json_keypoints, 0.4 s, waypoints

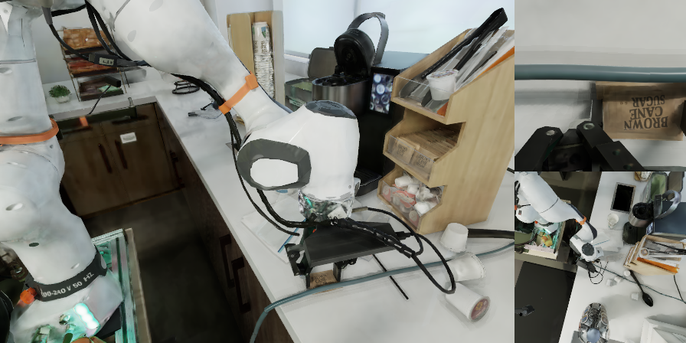R 442 -247 10, 0 0 -100, -96 28 0, 58. Camera 195 -554 480, 34 80 -50, 90 -44 -9
{"arm": {"points": [442.1, -246.9, 130.1, 478.9, -257.6, 10.0, 404.3, -236.1, 10.3]}}

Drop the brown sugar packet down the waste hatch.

{"arm": {"points": [441.0, -187.8, 206.6, 464.6, -195.1, 86.5, 416.3, -181.1, 86.7]}}
